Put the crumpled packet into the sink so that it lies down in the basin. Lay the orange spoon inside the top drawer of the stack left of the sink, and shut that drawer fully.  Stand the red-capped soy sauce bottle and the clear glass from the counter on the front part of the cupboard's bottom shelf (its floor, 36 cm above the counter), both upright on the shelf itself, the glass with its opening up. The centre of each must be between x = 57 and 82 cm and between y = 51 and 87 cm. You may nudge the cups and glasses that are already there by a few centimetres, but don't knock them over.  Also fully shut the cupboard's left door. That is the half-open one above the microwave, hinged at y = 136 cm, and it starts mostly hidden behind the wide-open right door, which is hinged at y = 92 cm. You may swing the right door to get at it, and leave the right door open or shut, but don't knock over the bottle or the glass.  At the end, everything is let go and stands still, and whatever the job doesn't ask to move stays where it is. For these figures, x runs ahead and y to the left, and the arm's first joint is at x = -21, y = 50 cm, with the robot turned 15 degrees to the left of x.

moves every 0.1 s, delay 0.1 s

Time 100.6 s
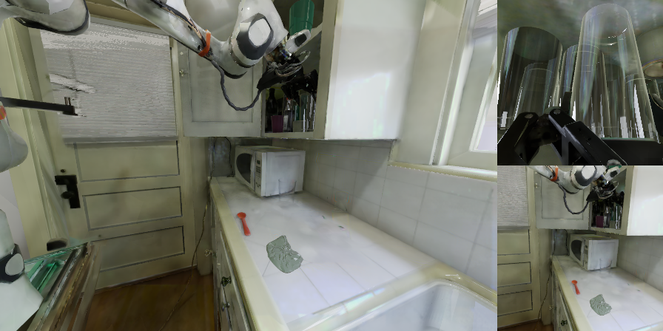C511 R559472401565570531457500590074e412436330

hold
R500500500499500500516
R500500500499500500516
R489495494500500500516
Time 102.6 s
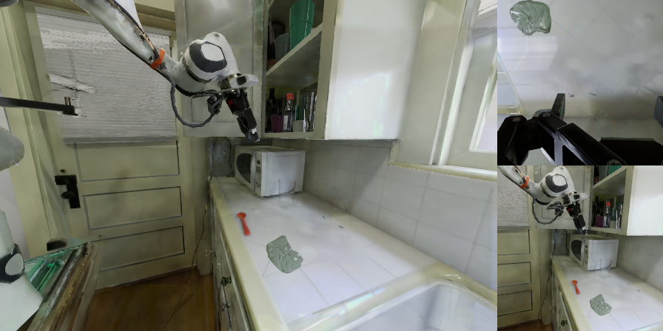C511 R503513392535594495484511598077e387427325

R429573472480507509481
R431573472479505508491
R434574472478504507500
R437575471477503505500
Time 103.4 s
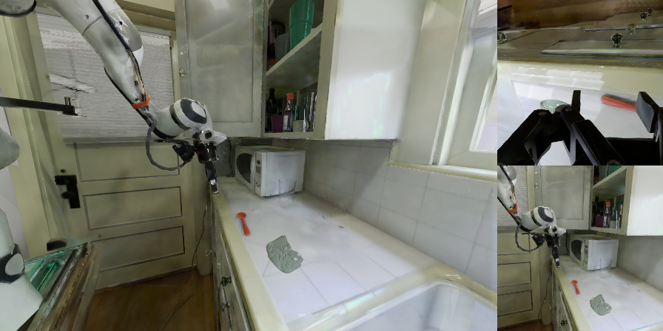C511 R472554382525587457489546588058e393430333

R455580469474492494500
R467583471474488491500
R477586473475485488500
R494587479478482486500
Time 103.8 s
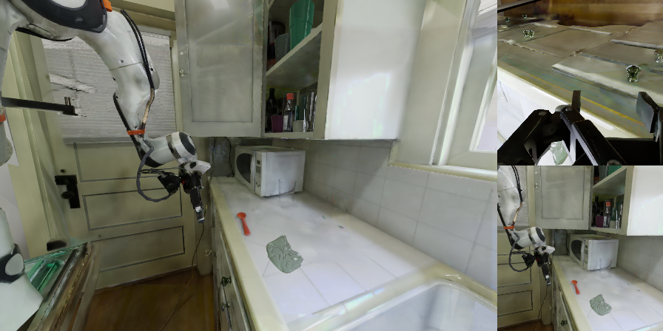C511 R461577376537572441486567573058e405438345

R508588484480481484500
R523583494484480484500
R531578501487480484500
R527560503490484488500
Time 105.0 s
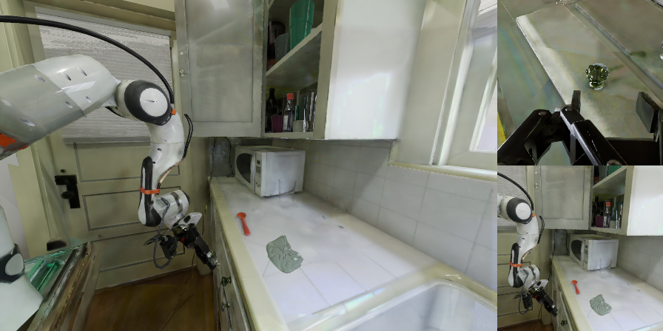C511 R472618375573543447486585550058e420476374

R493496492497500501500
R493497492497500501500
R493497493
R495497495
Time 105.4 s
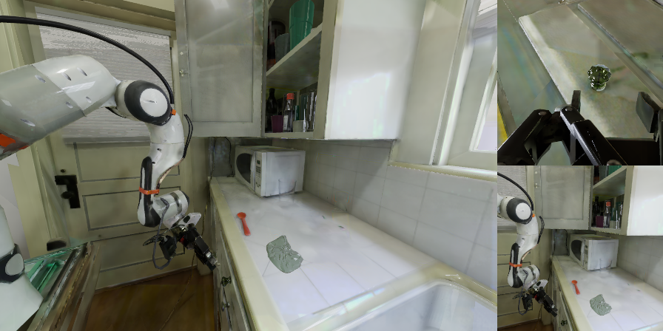C511 R472618374574542447486586549058e420476374

R496497497
R497497499
R498497500
R498497500
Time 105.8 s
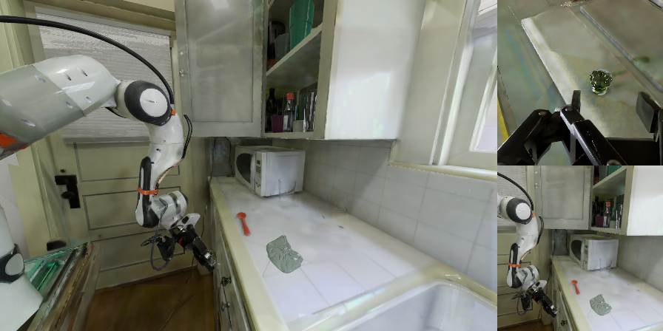C511 R471618374574542447486587548058e420476374

R499497499
R499497499
R500497499
hold
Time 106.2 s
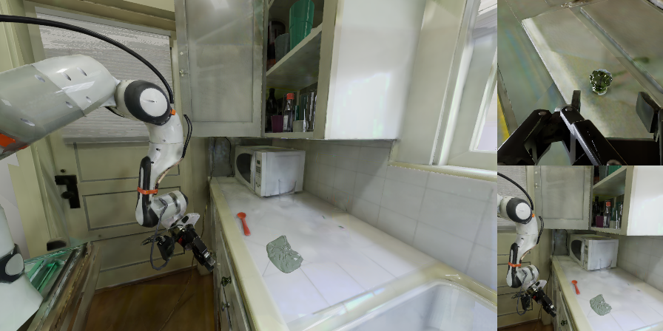C511 R470617374573542446485587548058e420475374

hold
hold
hold
R500502500
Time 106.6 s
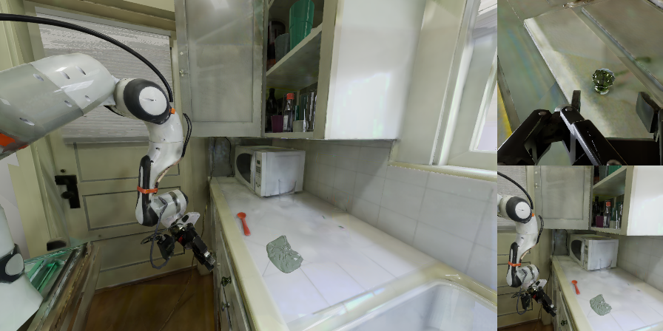C511 R470617373573542446485587548058e420475374

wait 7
R511508493
R522514486
R532520480
R539525477
R537526481
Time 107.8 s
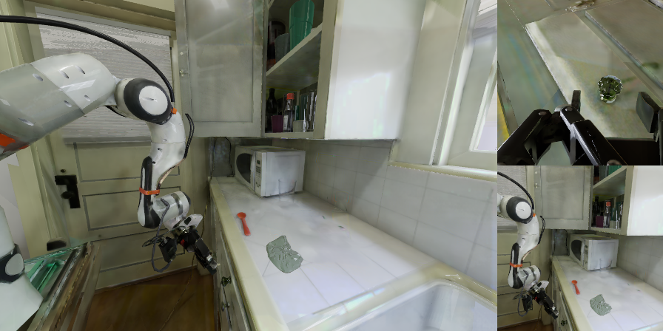C511 R475618369572542445486587547058e422475372

R532525487
R521520496501497500500
R513515503501496499500
R509512506501496499500
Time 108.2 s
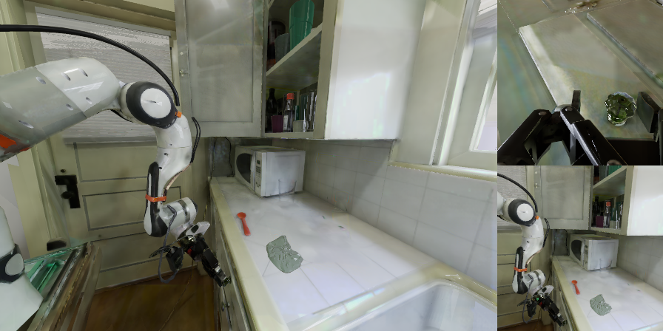C511 R482622362571542444486587547058e426478370

R507510507501496499500
R507509507501496499460
R507509507501496499460
R506508505501497499460
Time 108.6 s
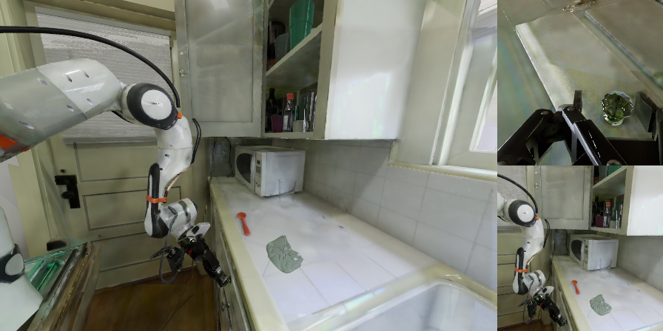C511 R482623363572542445485587547051e426479371

R504506503501498499460
R490503498501499499463
R477500492501500499471
R457500485501500499471
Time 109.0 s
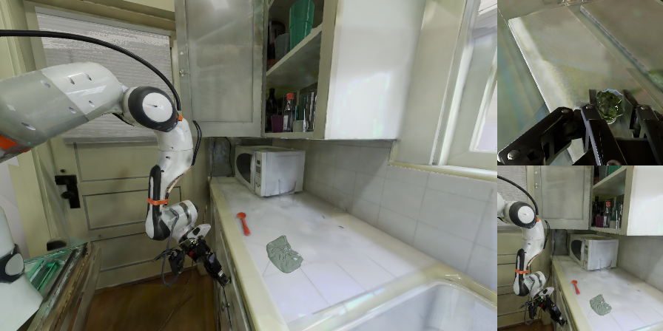C511 R483625364573542446484587547028e425481372

R438500479501500499471
R421500473
R410500470
R405500468501503502490
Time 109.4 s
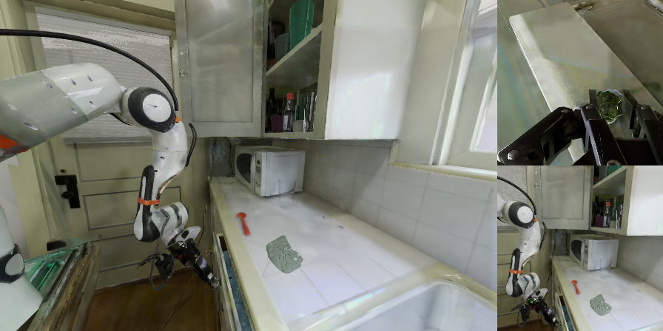C511 R473625361576540448486587546028e422480374

R404500467501504503490
R410500469501504503490
R415500471501504503490
R430500476501503503490
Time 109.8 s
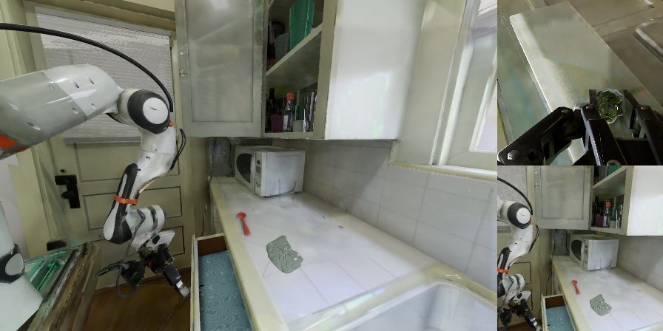C511 R450625354576540448486587546028e416480379

R443500480501503502490
R461500486501503502490
R474500491501503502490
R482500493501503502490
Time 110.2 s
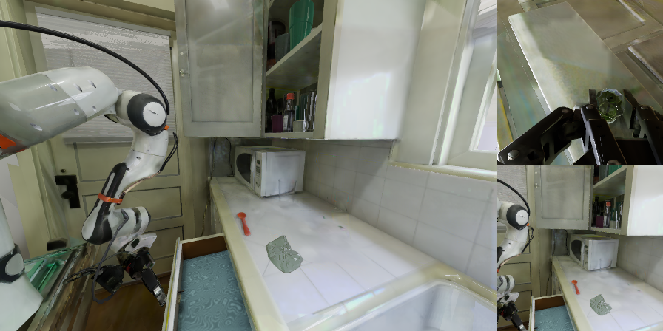C511 R438625350575541448485587547028e412480381

R485500494501504501490
R485500494501504501490
R485500494501504501490
R485500494501504501490
R485500494501504501490
R485500494501504501490
R486500494501503501490
R488500495501503501490
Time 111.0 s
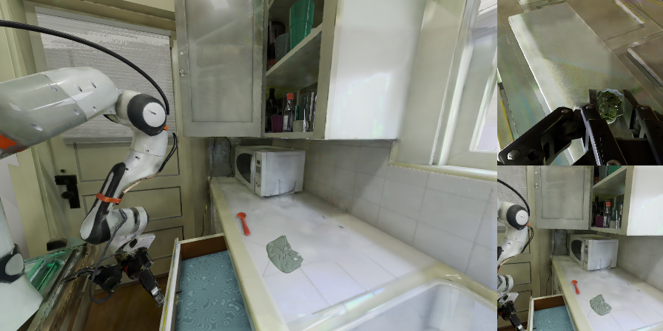C511 R436625349575541448485587547028e412480381

R493500497
R498500499
R502500500
R503499500
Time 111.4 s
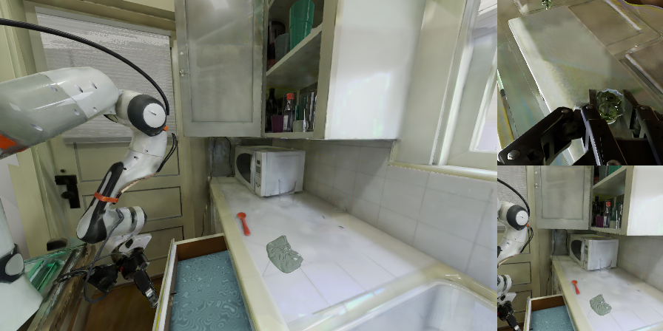C511 R433625348573542447485587548028e412480381

R503499501
R504499501
R504499501
R504499501
R504499501
R504499501
R504499501
R504500501500500500536
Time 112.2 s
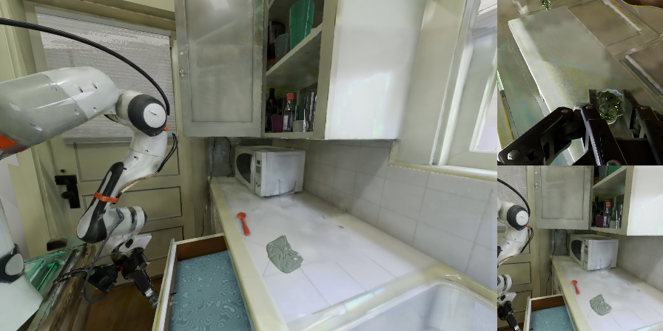C511 R432625348573542446485587548028e412480381

R504500500500500500536
R498496504500500500536
R495491508499499500528
R485481516496498502520
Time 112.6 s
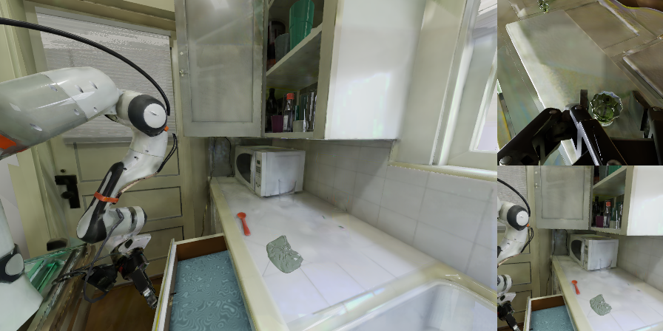C511 R431625349572543446485586549049e412480381

R477470523493497505511
R478452528486495513500
R484436530480493519500
R497418530480494522500
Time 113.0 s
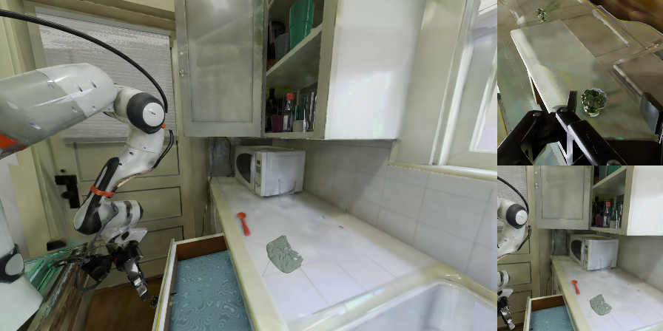C511 R419620356566548442475587543065e410473378

R509406528482497522500
R529402528493506515477
R544403528502515509477
R557416526512524501480
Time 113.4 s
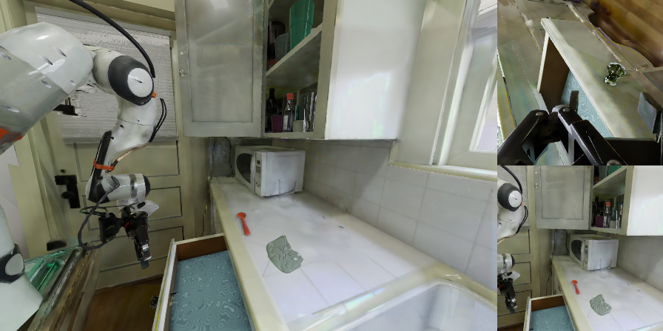C511 R420601365554553435462584538057e409456368

R562430525518530496490
R562446525522534492500
R561458525524535491500
R561466525525536489500
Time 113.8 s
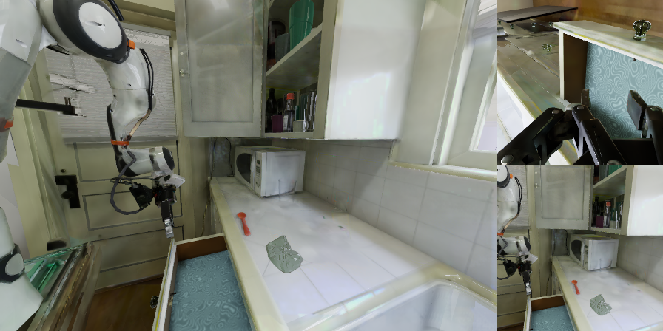C511 R440581374532566432487574566041e406441350

R561470525525537487500
R560473524525538486500
R560475525524539486500
R560476524524539486500
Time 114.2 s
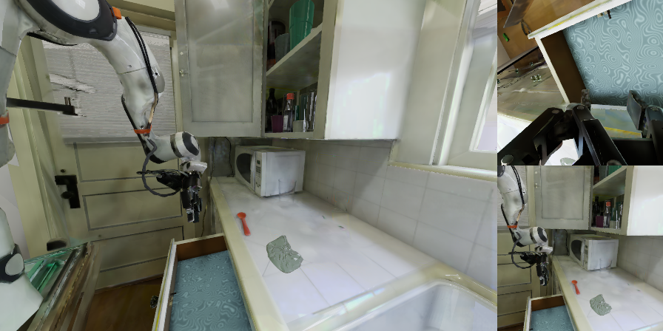C511 R455575381518579441521556580042e407438344

R561478524524539486500
R560480523523539487500
R559481522523540488500
R558485521522541489500
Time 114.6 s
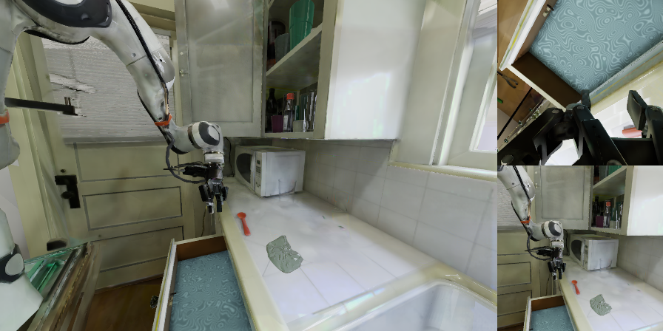C511 R474570388508590458561529574042e410438340

R557489521522541490500
R551496519520540493500
R547501518518539495500
R535504513513530497500
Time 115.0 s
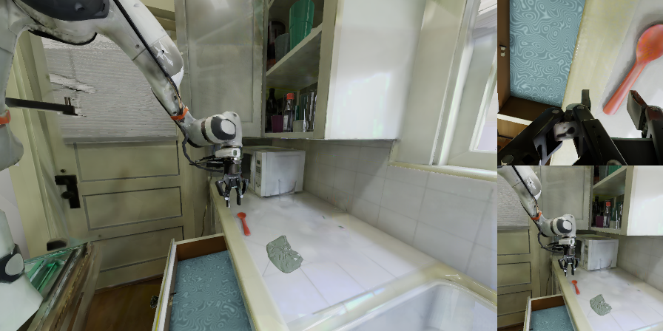C511 R491567393503598480592505539042e414439337

R526504511509522498500
R515503508505513499500
R510501506503508499500
R506499504501503499500
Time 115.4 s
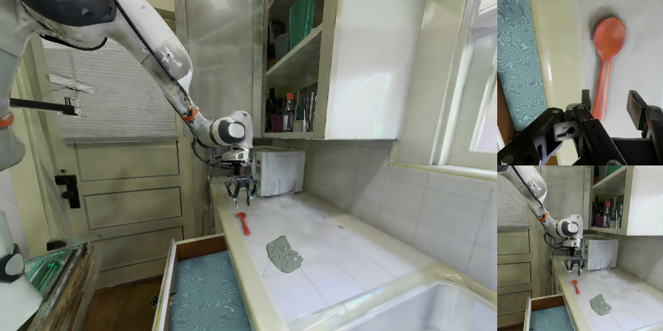C511 R497568396502599488598500520042e418441337

R505498502
R504498501
R503498501
R503498500
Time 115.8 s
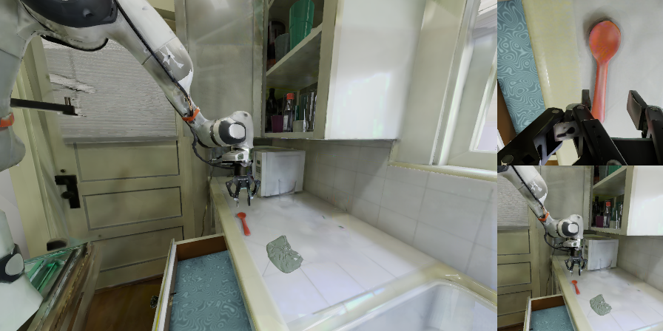C511 R498568396502599489598500518042e418442337

R503498500
R503498500
R502499501
hold
hold
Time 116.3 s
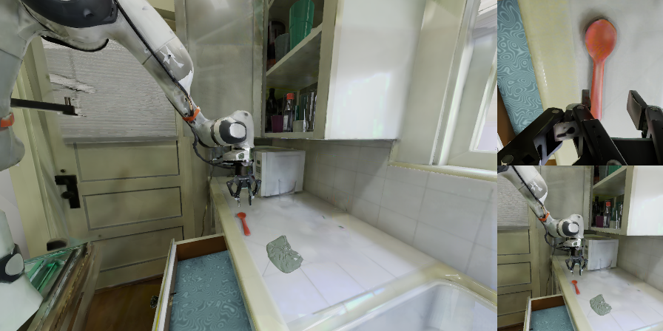C511 R499568396503599489598499518042e418442338

hold
R499499498
R499499498
R499499498
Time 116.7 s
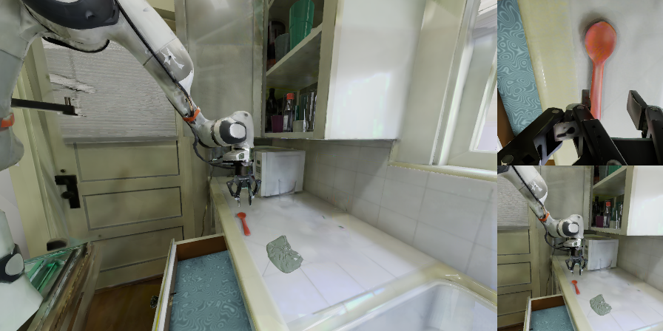C511 R499568396503599489598499519042e418442338

R499499498
R499499499
hold
hold
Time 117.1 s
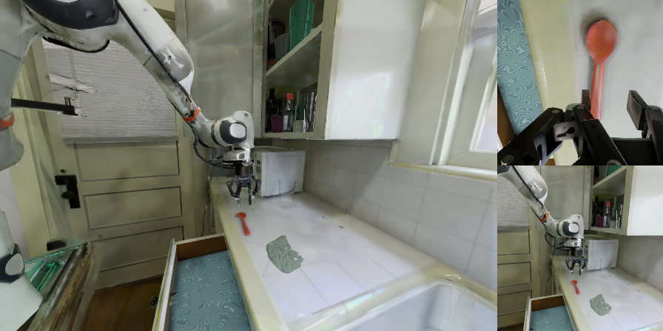C511 R499568396503599488598500519042e418442338

R500510498499501503500
R501521496499501505500
R502532495499501507500
R504539494499501507500
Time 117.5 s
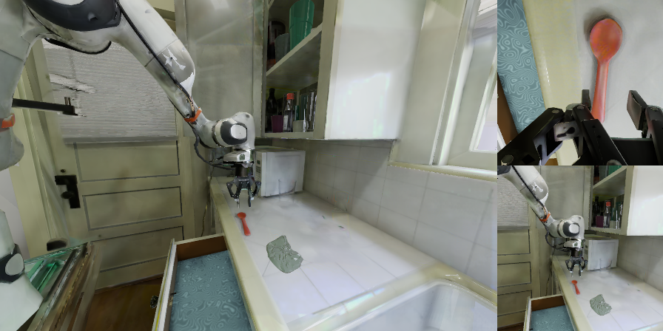C511 R498570395500599487598503519042e419443339

R505537496499501506500
R505532498500501504500
R504524500
R504518501
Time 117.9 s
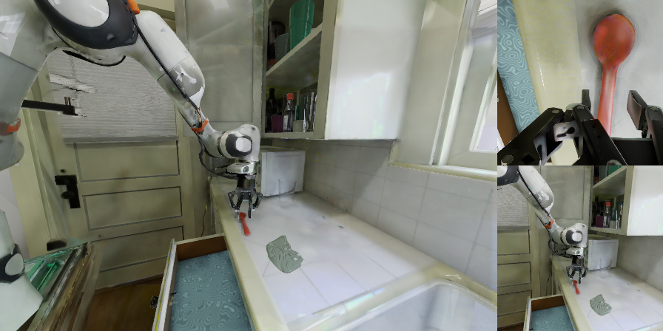C511 R498582393493599486598509518042e425449341

R504512502
R505508502
R505505503
R505504503
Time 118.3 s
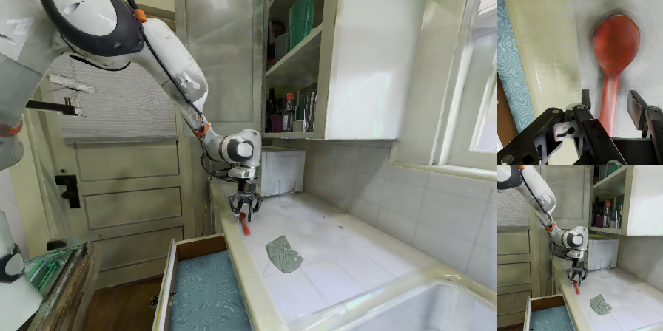C511 R498584393492599485598511518042e427451341

R504503502
R504503502
R504503502
R504503502
R503502501
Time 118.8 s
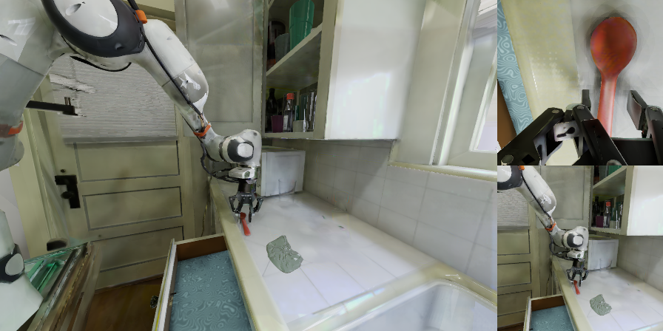C511 R498584394493599486598510518042e427451341

R501501500
R501500499
hold
hold
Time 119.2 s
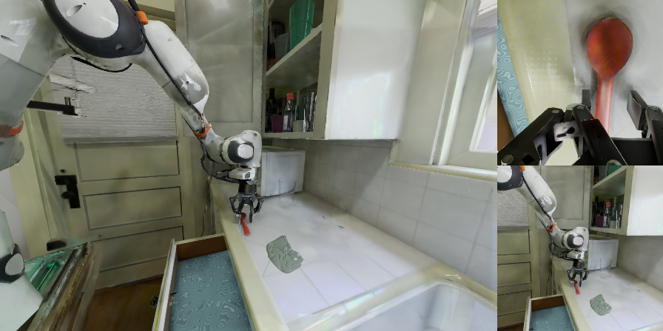C511 R499585394493599487598509517042e427451341

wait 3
R499500500499499500460
R499500500499499500460
R499500500499499500461
R499500500499500500471
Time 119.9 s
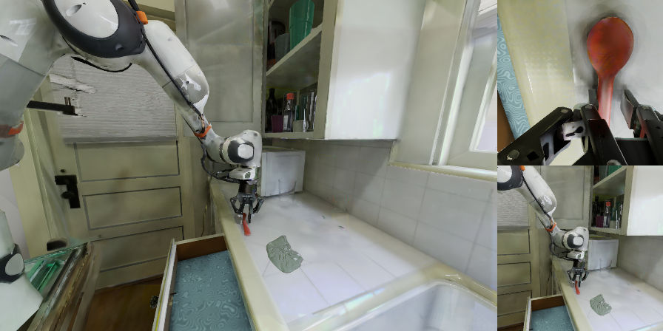C511 R499585394493599487598509518025e427451341

R499498500499500500479
R499496499499500500480
R493483497500500499480
R486470495
R467453490503501495490
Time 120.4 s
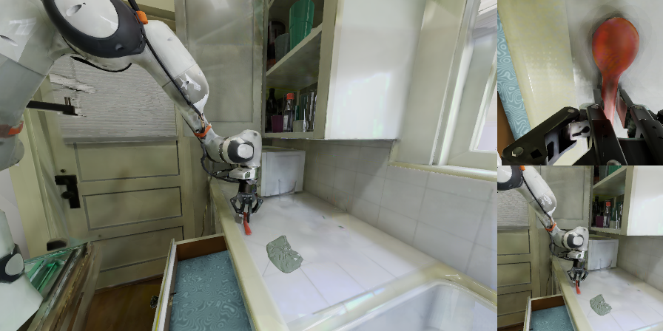C511 R499584394494599487598509518020e426450341

R449440483506502492490
R426448477508496492490
R408461470508490493490
R400488465507482496490
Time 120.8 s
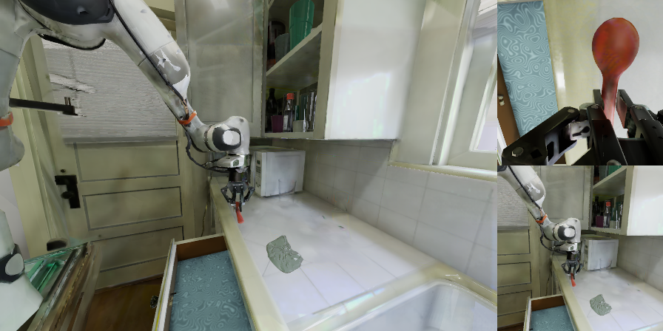C511 R489572394500600492597501522020e414440336

R399509462506476499490
R407529462506474501490
R416541464506474502490
R431554467508483502490
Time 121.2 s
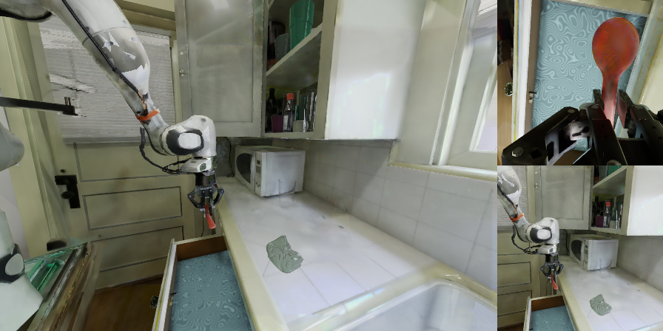C511 R457578386501600499587499549020e399431331

R443563471509493502490
R468571475508505501490
R490578478506514500490
R515580483499510500490
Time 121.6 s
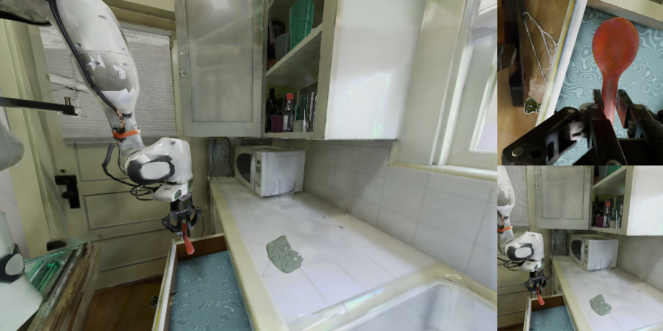C511 R444596379501600508585495552020e405435336

R530581487493503499490
R539575494487493499490
R545570500484485499490
R542561501484483499490
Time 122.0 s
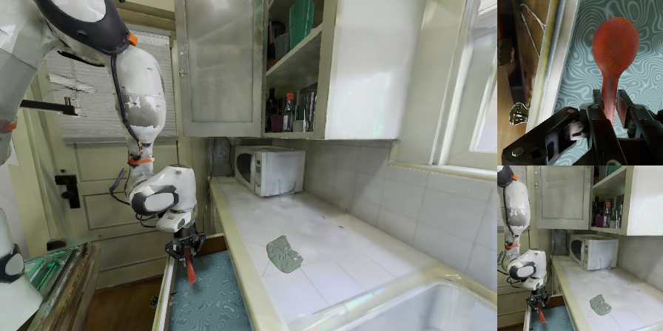C511 R449614374500600501585499552020e419447347

R537554500484484500490
R527543499488489500490
R518534498492494500490
R512523498495497500490
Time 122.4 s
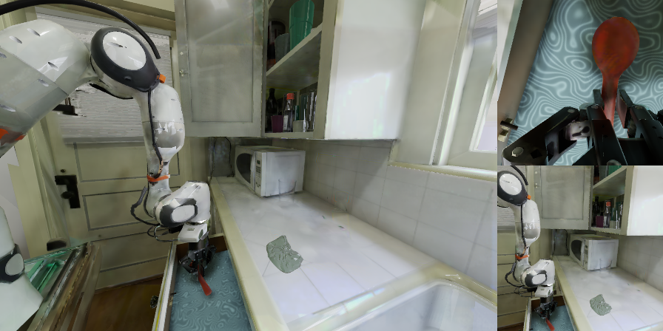C511 R458630375501599489577507563020e423462361

R509515496496498500490
R508507497497498499490
R507503497497499499490
R505500497
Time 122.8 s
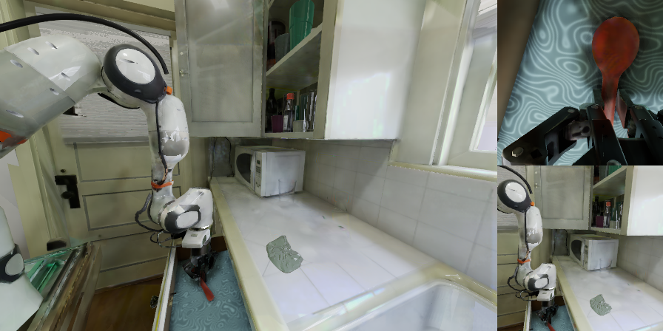C511 R459634374500599487576508564020e425466363

R505499498
R504499497
R504499497
R503500497
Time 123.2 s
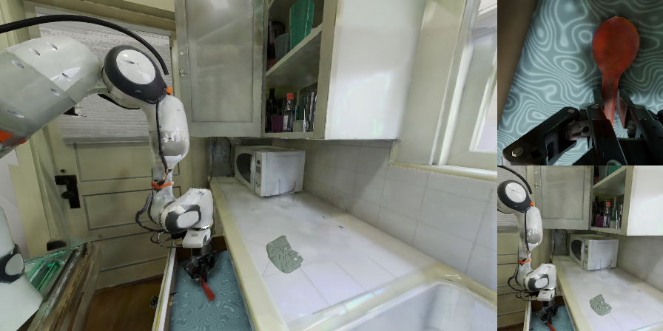C511 R460634374501599487576508565020e424466364

R502500498
hold
hold
hold
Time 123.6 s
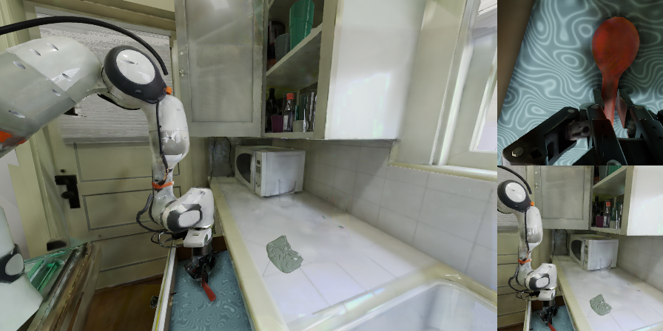C511 R460634374501599485575509565020e424466365

hold
hold
R499500501500501500516
R500500501500500500516
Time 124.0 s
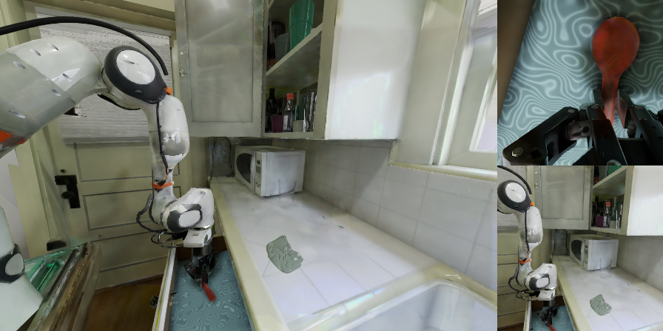C511 R460634373501599485576509565020e424466365

R498488501500496501516
R496475500499491502509
R491465499497478505500
R487457498495467508500
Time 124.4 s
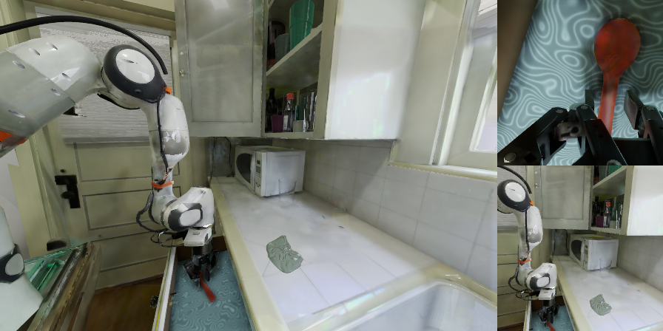C511 R460633374501599484573510568036e423465364

R480448495494458510500
R474442493494454512500
R466431492493452512500
R459422493493452513500
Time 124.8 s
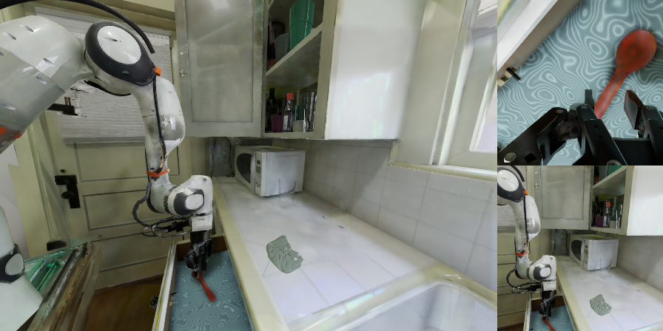C511 R457622374500597477541521589036e418456360

R450415492491456511500
R443411490491459509500
R433417484486463504500
R425425479482466501500
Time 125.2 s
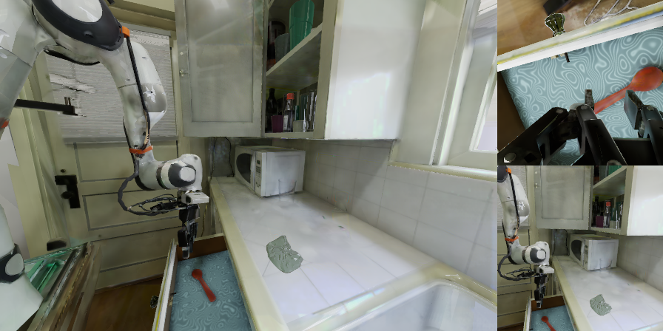C511 R444598373504593464495536593036e403440349

R425450472476468493500
R429473469472471487500
R445507469472476479500
R458533471473481474500
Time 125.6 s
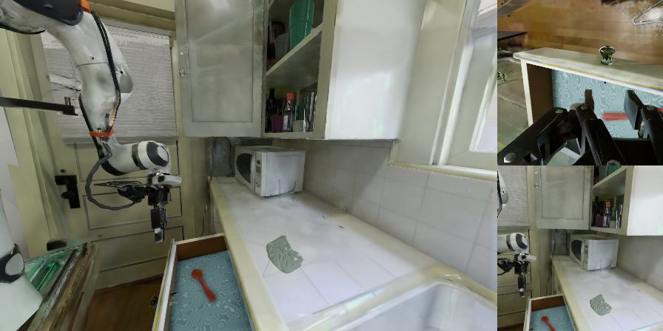C511 R426586368524581446475559577036e390433345

R478558478480486469500
R492576484485490466500
R504583491491491466500
R511585495496489466500
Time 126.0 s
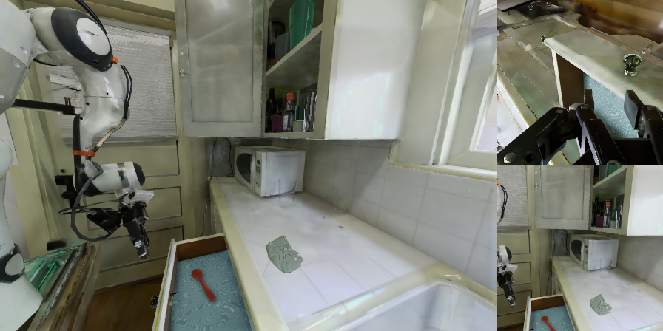C511 R419600361560552439491580560036e384449369

R520566500497491475500
R525546504498494485500
R525526507498498493500
R523511508
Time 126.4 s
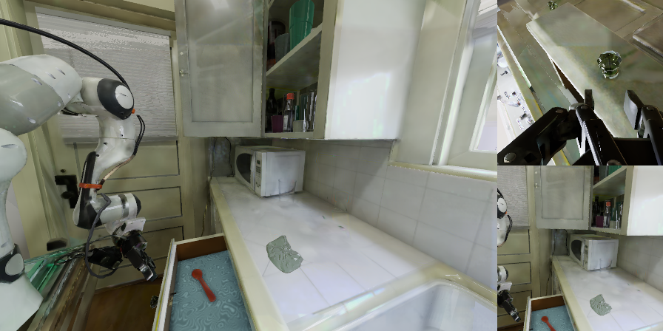C511 R425615361575536444505581558036e380471387

R519504507
R516502505498501503500
R519502505498501504500
R523503505497501505500
